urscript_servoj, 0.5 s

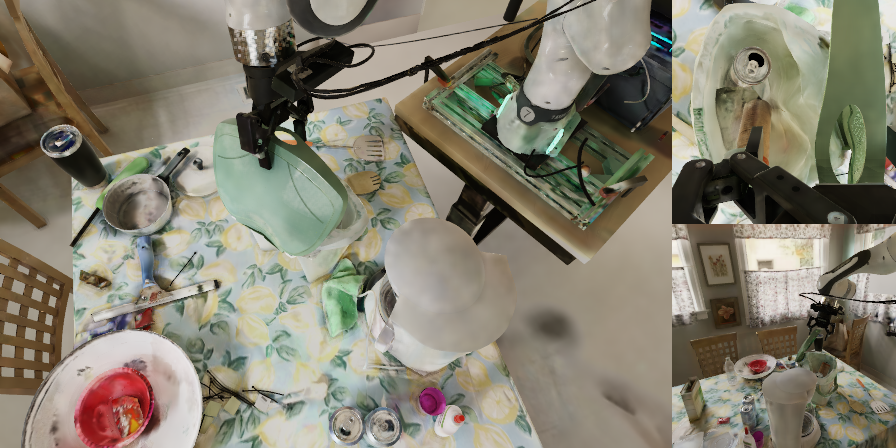R joints -34 9 12 -110 20 121 44, 586 -167 371, 16 29 -94, 95 22 23, 88. Camera 808 215 962, -30 -34 -89, -76 65 1
servoj([-0.5930, 0.1635, 0.2071, -1.9204, 0.3416, 2.1056, 0.7662])
rq_move(1)

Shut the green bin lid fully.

servoj([-0.7416, 0.0956, 0.1524, -2.1960, 0.8968, 2.1176, 0.0535])
rq_move(0)
